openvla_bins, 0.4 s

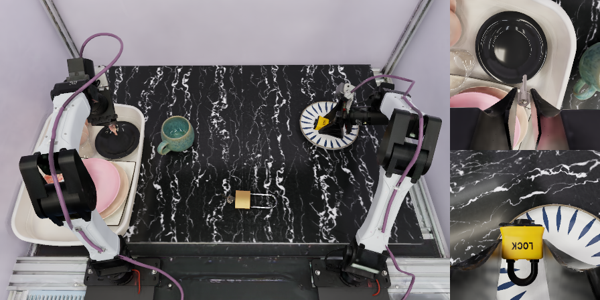R 321 -85 1083, -88 -4 48, 33 -78 53, 47. L -341 -87 988, -4 1 100, 98 -18 4, 18. Camera 962, -2 -51 -86

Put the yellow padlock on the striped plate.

128 128 128 128 128 128 13 128 129 130 128 128 128 0
